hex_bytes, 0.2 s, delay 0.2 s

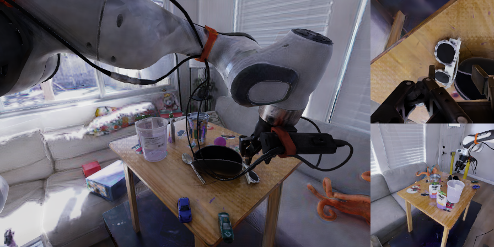R 202 316 466, -3 94 34, -100 -1 -6, 53. Camera 400, -1 39 92, 100 2 0

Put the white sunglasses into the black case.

80080080080080080065F
